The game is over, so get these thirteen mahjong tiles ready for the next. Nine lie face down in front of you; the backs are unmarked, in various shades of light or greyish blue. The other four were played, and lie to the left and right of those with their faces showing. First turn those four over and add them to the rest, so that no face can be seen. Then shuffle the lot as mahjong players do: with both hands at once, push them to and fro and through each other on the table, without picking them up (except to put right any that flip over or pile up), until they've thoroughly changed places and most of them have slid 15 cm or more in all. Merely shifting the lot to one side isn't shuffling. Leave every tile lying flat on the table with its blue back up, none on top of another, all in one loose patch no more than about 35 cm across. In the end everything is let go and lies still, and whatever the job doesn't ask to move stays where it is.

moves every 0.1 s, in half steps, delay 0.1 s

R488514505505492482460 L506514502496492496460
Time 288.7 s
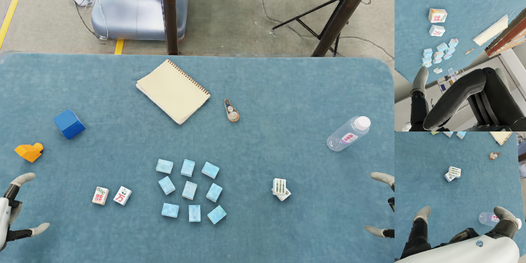C568 R608664273460582541505457590104e631593198 L420670272567555549474455585101e391605193

R474528509510484464460 L514528505492486492460
R459538512514478457483 L522538507491480486486
R455544516516476449500 L522542509491476484500
R451548516517474447500 L526546509491474482500
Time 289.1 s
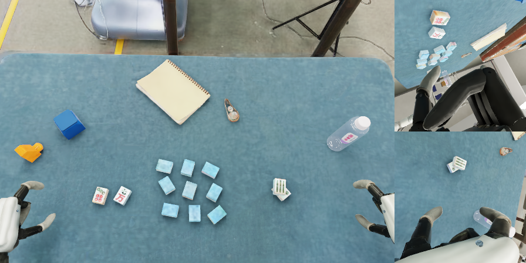C568 R602670275480587545480452585063e631599200 L423676273565554554462461584061e392612194

R449548516517474447500 L526550509489472481500
R451550514519474447500 L528552509491470480500
R449550514521472447500 L529550511493470478500
R451552514521472447500 L529552511493470480500
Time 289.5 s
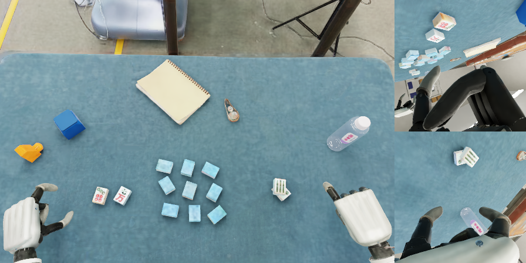C568 R593680278508582556445456571063e629610204 L427686275559550563441473576061e398627194

R451552514523474447500 L527552511493470480500
R453552514525474447500 L526548509493470480500
R451552514523474447500 L524544509495472482500
R453552516525474447500 L524540509497474484500
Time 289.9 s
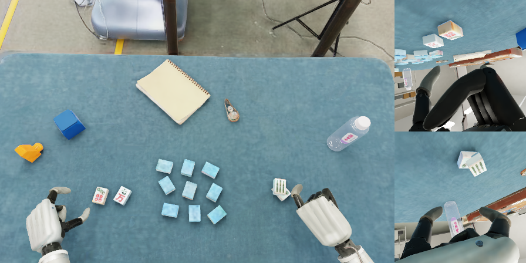C568 R583690282526563573418474552063e625620209 L432697277551546573423486563061e409641196

R451552514524474451500 L522538507495476486500
R457546512522478457500 L518532507497480488500
R463540510522480461500 L516530507499482488500
R472534509518484469500 L514526505498484490500
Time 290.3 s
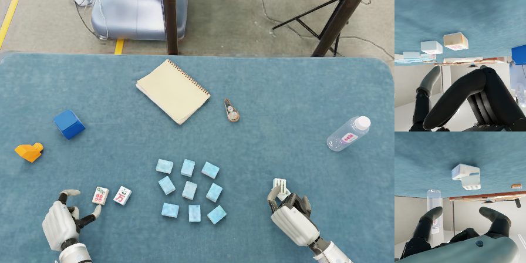C568 R574699285530538587406498534063e620629213 L436704278543544579413495550061e419650198

R476530507513486475500 L514522505498486492500e527512527
R486516503507492486500 L508510502500492496500e513502525
R494506502
hold
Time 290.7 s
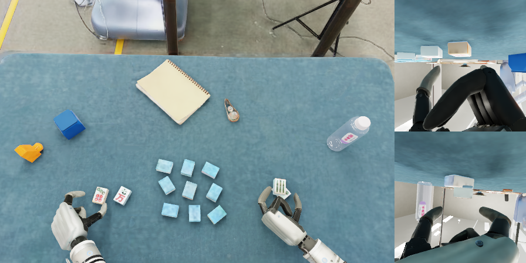C568 R571704286528527592404509527062e616633215 L438708279539542582410500543061e424652201

hold
hold
R500516508 L504518508
R501532516502498498500 L505534514
R501534518 L509534514
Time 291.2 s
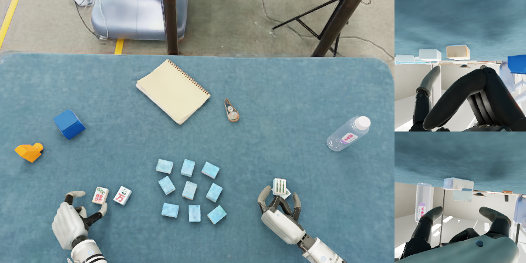C568 R571706287528527592404509527062e614635215 L438710280538542582410499543061e425653202

R501528516 L509528514e513500529
R500520510 L507520512e506496532
R500514508 L506514508
R500508504500500500460 L502508504498500500460
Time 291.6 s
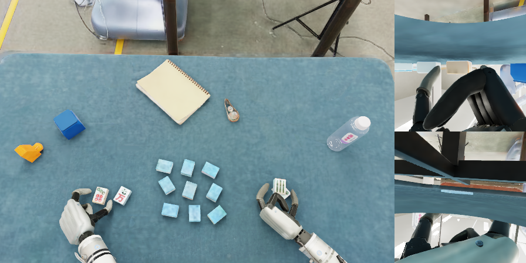C568 R571711290528526592404510526062e609641216 L440716283538542582410499543061e428653206

R500502500500500500460 L502504500498500498460
R498500500500500500490 L500500500500500498488
R500500500500500500493 L500498502500500500494
R500500500500500500493 L500498500500500500494
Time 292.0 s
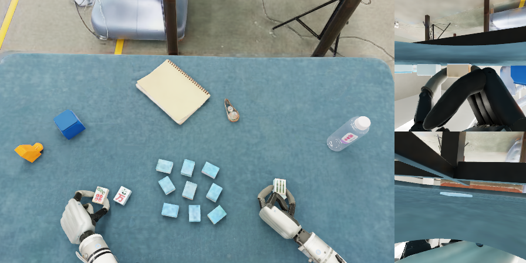C568 R571712290528526593404510526033e608642216 L440716283539543582410500543032e428653206

R500500500500500500493 L500498500500500500494
R500474500 L498474500500500500504
R500450500 L498450500
R502462502 L494464502
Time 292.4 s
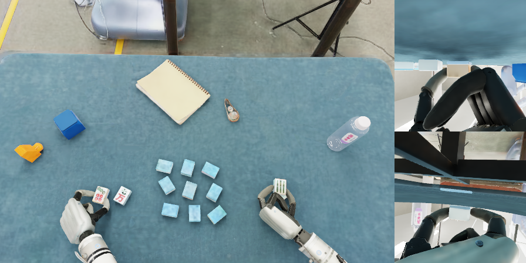C568 R571709290528525593404511526033e610639216 L441713283539543581410501543032e427653207

R500488502 L496490502e493492514
Le499494514
hold
hold
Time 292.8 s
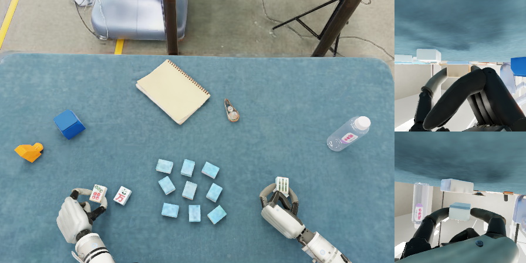C568 R571706290528526592404510526033e614635217 L440710283539542582410501543032e425651209

hold
R492488502489504517490 L508484496495518518500
R482480505478510533490 L514470493490536534500
R476478509474514539490 L520470495492546542500
R474486507470514543490 L520478495492550546500
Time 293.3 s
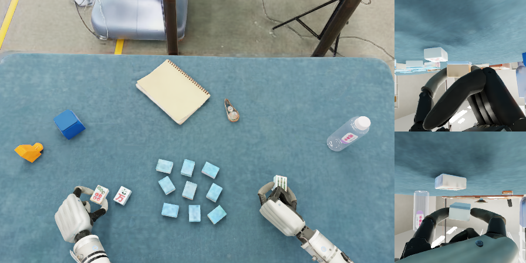C568 R569704291527540587405498531033e615633218 L442707282544554572419489558032e422648211

R474492507470514545490 L524484493494550546500
R474494509472516545490 L522486493496548548500
R474496507470516545490 L524490493498550550500
R472496507470516545490 L524490495500550548500
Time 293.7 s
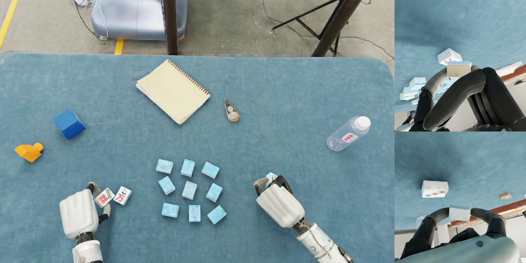C568 R563702292518567572414475545033e615631219 L447704280544573552454469583032e419643218

R472498507472516545490 L524492493502548550500
R472498509470516545490 L524492493504546550500
R472502507470516545490 L526494493506546550500
R472500507472516545490 L524496493510546551500e503490514
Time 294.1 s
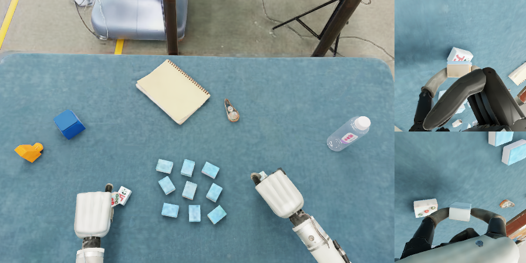C568 R558702293499585553432461562033e615632220 L452703278529587539499460591032e419639224

R472504507470516543490 L526498491512546549500e504494508
R472504507470518543490 L527500489512546549500
R472504507470518545490 L526502491516546551500
R470506507470518545490 L526502491518544551500
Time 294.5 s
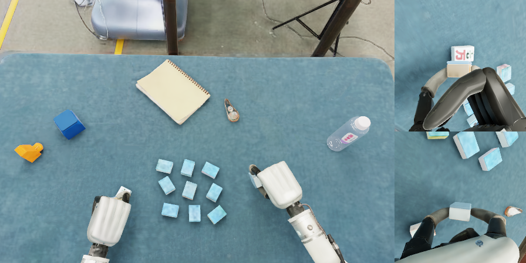C568 R552703295476591534455458579033e613633221 L456702276507591541544460580032e421638227

R472508507470518543490 L529504489520544549500
R470508507470518545490 L531506489522544547500
R472510507472518545490 L529508489526542547500e508510496
R472510507472518545490 L531510489528542545500e506510492
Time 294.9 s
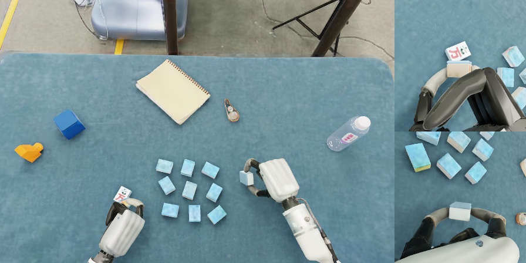C568 R546704296449584519480466592033e611636221 L461703275489582556579473555032e425639229

R476514507470518541490 L527514487530540545500
R476514507472518539490 L529516487532540546500
R478514505476516535490 L527518487530536539500
R480516505478514531490 L523518489528532533500
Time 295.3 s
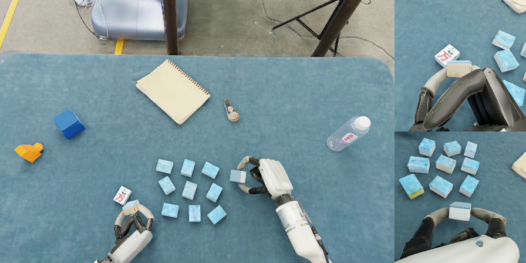C568 R541707298427568512501484599033e608639221 L467705273484561578597495525032e427642227

R486516505483512525490 L519518489525526527500
R488514503485510519490 L516518491523522523500
R490516502489508514490 L512520493517514517500e495518470
R492516502493506512490 L508522494512510511500e496518468
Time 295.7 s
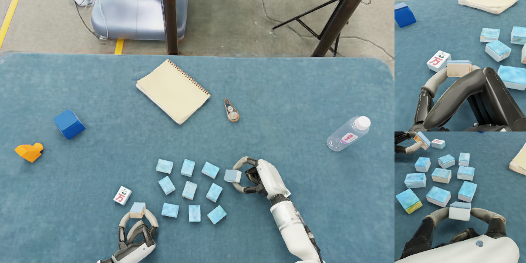C568 R538710298417555511511497599033e605642220 L470708271489542590599511507032e429646224

R496510500496502506525 L502514498504504504526
R500504500500500500525 L502504498500500500526
R502500502500500500511 L502500498500500500511
R502502502500500500505
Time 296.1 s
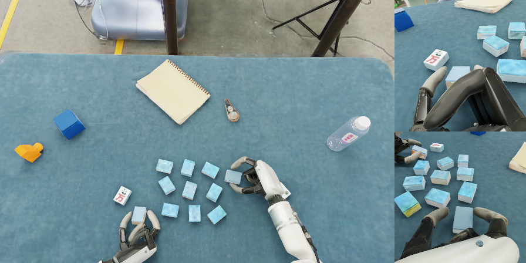C568 R537711298416552511512500599042e604643220 L471711271490539592599514505042e429648220

hold
hold
R504492496500504498511 L496490504488492489512
R510482494500506498511 L492478506475484479512
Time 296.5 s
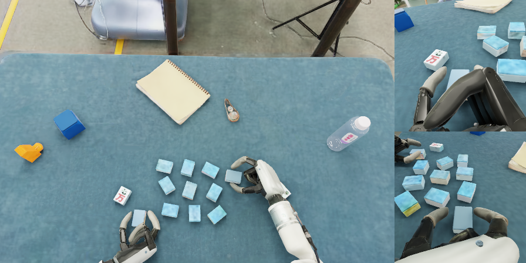C568 R537711298416553511513499599045e604643220 L471711270490541591599513505045e428647221

R518478495500512500507 L485474511467474468507
R526482493498514496500 L483478513464468460500
R529482489498516498500 L483480511464466456500
R532480492500518498500 L481482513464464456500e470476505
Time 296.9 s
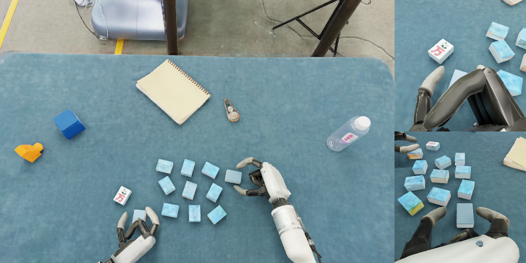C568 R541708297419556517520499598051e607642217 L469707271488566575597491524051e426642226

R537484488498520496500 L481486513466464454500e470480497
R539484488498522494500 L479488511468462454500
R541486486498524496500 L480490509470460455500
R541488486498524496500 L479492511472460451500
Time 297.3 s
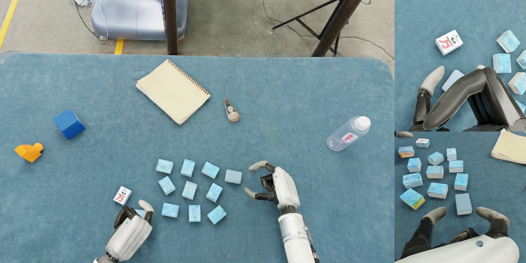C568 R549705294425560528534499594051e609643212 L466704273497585552579470553051e421638226

R541492484496524496500 L480494509474460451500
R541492486496524496500 L478494509476460451500
R541494486496524496500 L478496509478458451500
R541494486496524496500 L477496511480456451500
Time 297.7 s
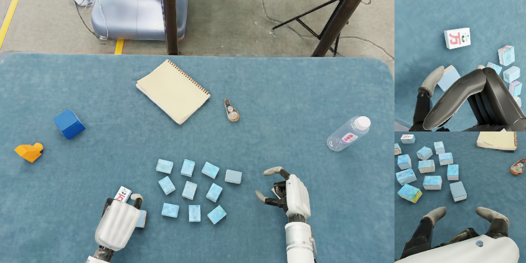C568 R558704291434565538549499587051e608645207 L463703275519591537545458579051e417637224

R539496484496522496500 L480498509482456449500
R539498486496522496500 L480500507484456449500
R537500488496522496500e490508502 L480502507486456449500
R535500488496520496500e490506506 L482502507487456447500
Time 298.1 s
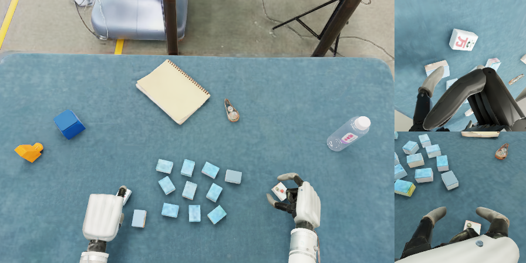C568 R566703288443569546562499578051e606647204 L459702277542583536501460592051e415639219

R529502487496516496500 L482506505488454449500
R527504489496516498500 L484506505492454450500
R527506489496516498500 L486508505495454448500
R526506491496514498500 L484510505496454450500
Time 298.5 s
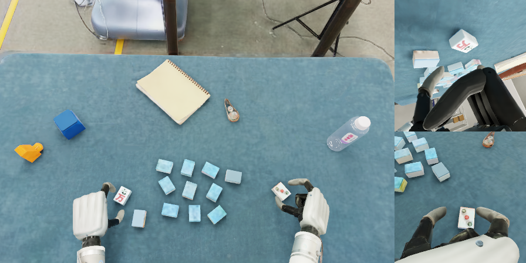C568 R572704286451572550571499571051e604648204 L456703278558566548457475587051e415643212

R524508491496514498500e494502510 L486512503496458456500
R524510491498512498500e493502514 L488514501498462462500
R514512495498508498500 L492516502500470468500
R512516495498506498500 L494522502499476474500
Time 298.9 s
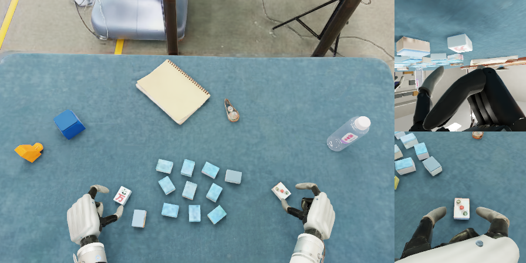C568 R577705284457573552577500564051e603649205 L453705279560547565429494570051e418648206

R506510498 L496514502501488488500
R502504500 L498506498
hold
hold
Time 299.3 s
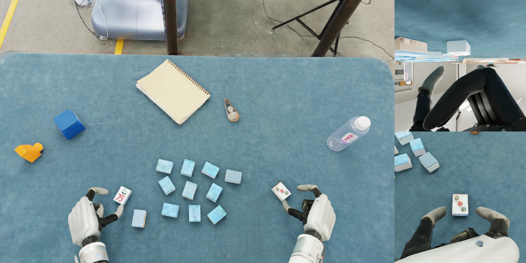C568 R578707284458574553578500562051e602650205 L452707280558542570423499564051e420650204

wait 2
R496518508 L508518508
R489536514 L513536517
R485538515 L519536517
R487534513e479506529 L517530515
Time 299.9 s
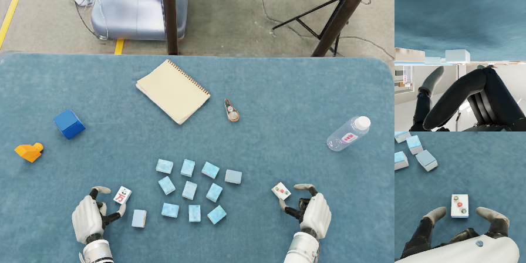C568 R577711286458574553578499562051e599651206 L453712281558542570423499564051e423651205

R492524510e485502529 L512522511e519502523
R494516508 L510516508e513500525
R498508504498500500463 L506508504498500500463
R498504502498502500463 L504502500498500500463
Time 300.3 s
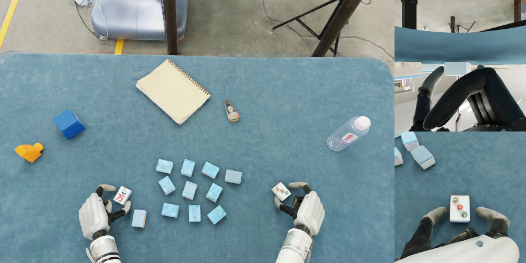C568 R575716288458574553578500562044e596652210 L455716284558542570423500564044e426652208

R500500500500502500487 L502500500500500500487
R500500500500500500493 L502500500500500500493
R502500500500500500493 L502500500500500500493
R500500500500500500493 L502500500500500500493
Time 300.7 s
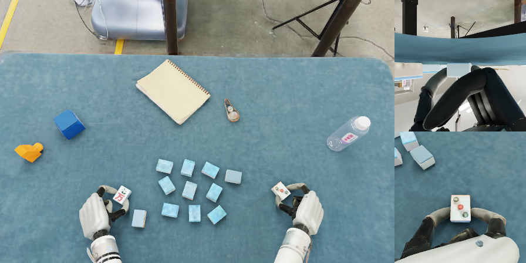C568 R575716288458574553579500562032e596652210 L455716283558542570423500564033e426652208

R500474500 L500474500
R500450500 L500450500
R502462502 L494462504
R502488500e507492512 L494490504
Re503494512 L498500500
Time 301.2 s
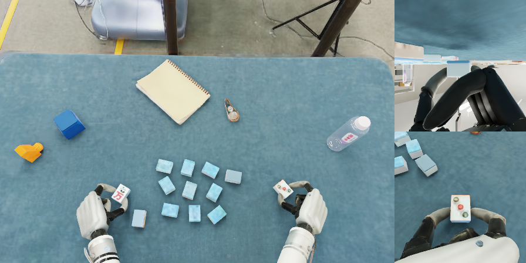C568 R575710288458574553579500562032e598651211 L456710283558542569423500564033e424650209

hold
hold
hold
R492488496499482484490 L508480496499516516490
R484478491496466466490 L514462491498534534490
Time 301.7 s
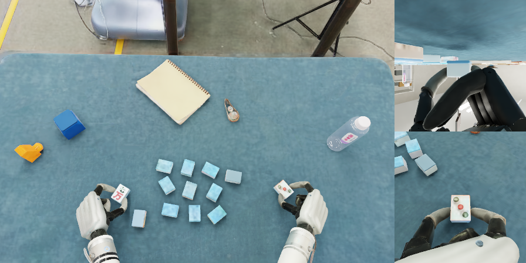C568 R575710288459575551577499564032e599650212 L456709283559544568425499566033e424650210

R480478491498458458490 L519462489502544542490
R478484491498454456490 L519474487504548546490
R481492489498454452490 L523482485504548548490
R481492489502454452490 L523484485506548548490
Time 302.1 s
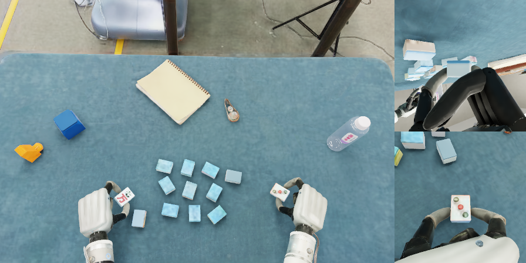C568 R571706285471588538550480584032e603645217 L460704280560564549453478586033e419644216

R481494489504454450490 L525486485510548549490
R483494489506456450490 L523488487512546549490
R481496489508456450490 L523492485514546549490
R481498489508458450490 L523492485516546549490
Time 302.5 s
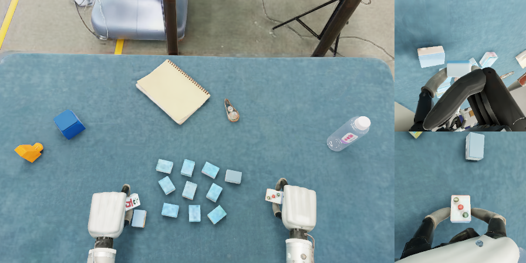C568 R566705283493593535510466594032e603642223 L465701277547581534496463593033e419640223

R481498489512458449490 L523494485518546549490
R479498489514458451490 L525494485520546547490
R479502487516460451490 L525498485522544547490
R479502489518460451490 L525500485524544547490
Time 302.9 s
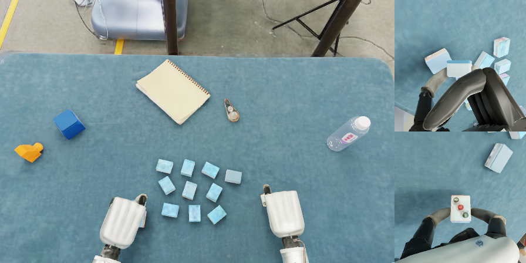C568 R562705280516588544468462587032e601641227 L470700273526591534541458581033e422637228

R477502489520460451490 L527502481526544545490
R477502489522460451490 L529502481528542545490
R477504487524462451490 L529504481530542543490
R477506487526462451490 L529506481532542542490
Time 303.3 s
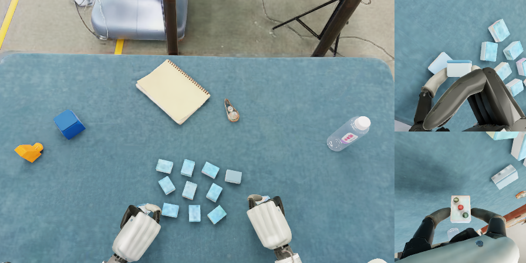C568 R558705278530571564432469567032e597642230 L475701270506588547576465555033e426637231

R475506487528464453490 L527510479534540542490
R477508489530464453490 L529512479534540540490
R475510487532464455490e493516482 L529514479538540540490
R477512487534466458490e497518478 L527516481540538538490e503516486
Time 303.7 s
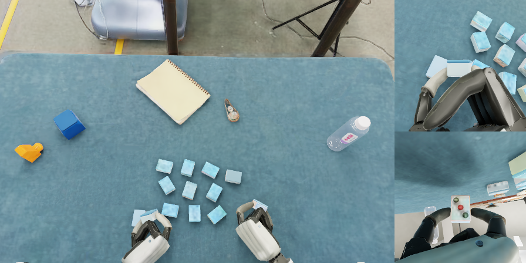C568 R553706275531543585409486540032e593644229 L480702267497572569596483522033e430640232

R483516487534472462490 L525520479537534532490e497518480
R482514491532474465490 L519522481535530530490
R484514491527478473490 L519524485531524524490
R488512493523484477490 L517524487525520517490
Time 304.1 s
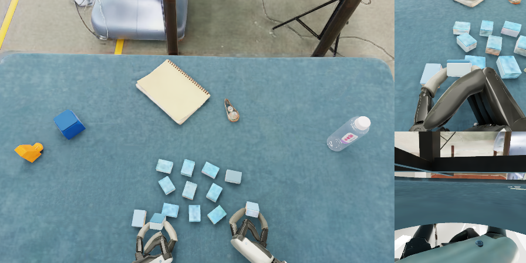C568 R549709273520514597402505519032e592648224 L485706264501550587600505496033e432643229

R490514494517488483490 L511524488517514513490
R492516496513492489490e498518466 L506526492512510509490
R498510498508496494525e501510474 L504516496506506504525e491512478
R504502504502500498525 L502506496502502502525e488502489
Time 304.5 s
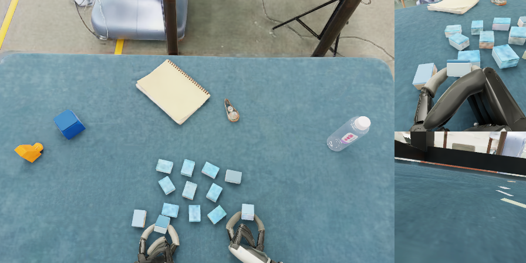C568 R546711271512501599402514512033e590652219 L487710262506539592598514488033e433647224

R502498504500500500511 L496500500500500500511
R500500502500500500505 L496502500500498500505
L498500502
hold
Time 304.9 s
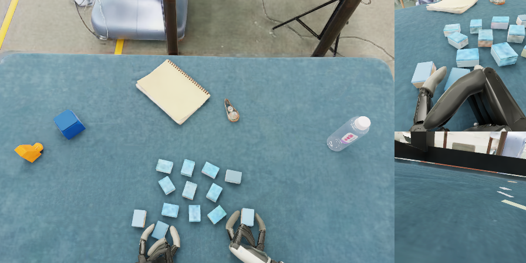C568 R547711271512500599402514512043e591652219 L487711262506539592598514488043e432647223

hold
R504468504490504506516 L490486506484494495515
R508436506479506511516 L481472513468488490515
R513424517463512524508 L471468527457480484509
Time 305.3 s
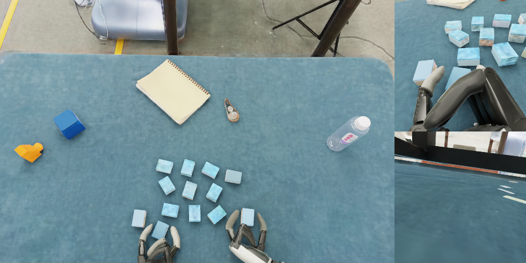C568 R547707272514505599402513513052e593647224 L486709262505547588599510489052e431644226

R517432519451518530500 L465474530447474479500
R519444521446522531517 L463478530445470477517
R521454521444524533517e534406544 L463480530447468477517
R521466521448528534523e531414532 L463484528449464478522e471434525
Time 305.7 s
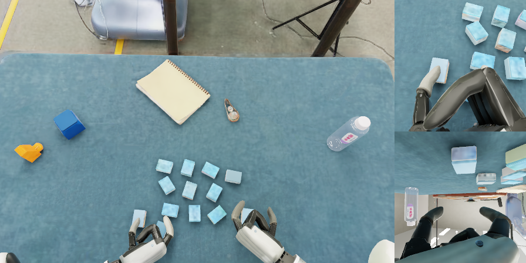C568 R550695275521544587403497525065e600629239 L479705267500578563599493509065e426631237

R521474523450530532517 L463486530449462478517e471432521
R517484521450532532521 L463490530451462478521
R517488523453534530516 L461492530453460478516
R517498521455536530509 L463496528453456478509
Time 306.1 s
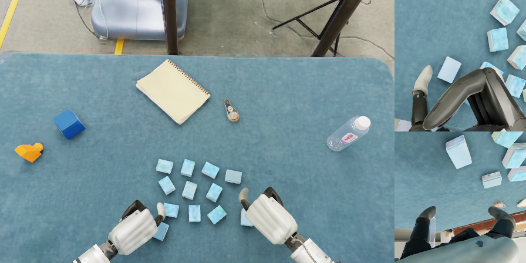C568 R555692279522579558414488550091e604613245 L472703272504596528590485541091e421617241

R519504521457538530500 L463496530455456478500
R517514521457538530500 L465500528457454476500
R517522521459540528500 L463502528461454478500
R515534519465538524500 L467506522465458480500
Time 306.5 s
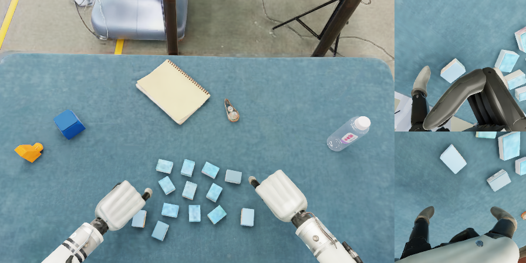C568 R559694283513597521436492576095e605602246 L465703277519598497568489573094e419606243

R511542517471534521500 L469508521469460484500
R509550512479522513500 L477514515475468487500
R504556508488514509500 L483520513481474489500
R502536502494508504500 L490514508490486496500
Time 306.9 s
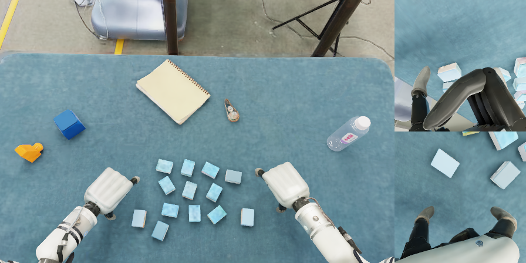C568 R561704286501600501455500589095e604602247 L459705281533593484545500589094e418600244

R502512500 L498504502
hold
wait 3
R487518513500498500500 L515518489500506500500
R475536525500496500500 L527536477500512500500
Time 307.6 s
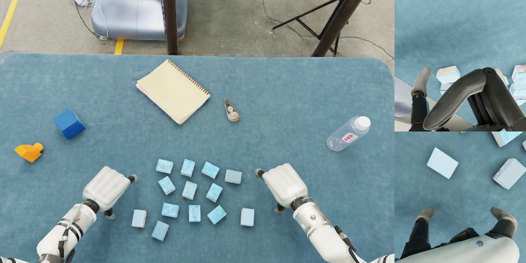C568 R561707287501600499457501590095e603606247 L459707281535592483542501591094e419601244

R452538544500492502500 L546542450500522500500
R437534561500492500500 L559536435500528500500
R431520567502492500500 L572522427498530498500
R429510561500490500500 L571510429500532498500
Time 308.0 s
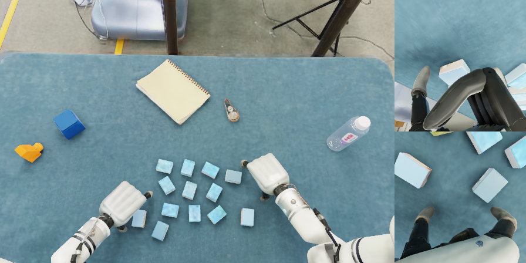C568 R552714296500600499453501588095e596611250 L469714271531592477556501583094e421609244

R448504538500492500500 L571504441500530500500
R463500516500494500500 L566502453498528500500
R489502483500494500500 L555502481498518500500
R504498464 L542502504500508500500
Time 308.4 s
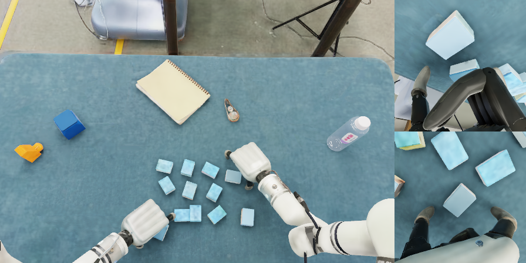C568 R542715303500600499448501586095e590612253 L483715261526592471572502570094e426612246

R529502435 L529500525
R542500420 L520500537500496500500
R552502414 L525500553500494500500
R554502417 L535500560500494500500
